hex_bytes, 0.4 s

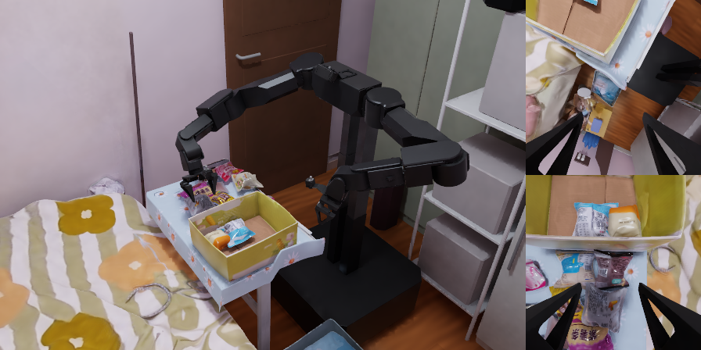R -223 1104 1476, 26 88 -39, -82 -2 -58, 85. L 214 1044 1292, -22 97 12, 47 0 88, 86. Camera 1241, 0 56 83, 100 0 0

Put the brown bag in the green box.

7168009DD7EE7FC7F92548008008008008008001F0
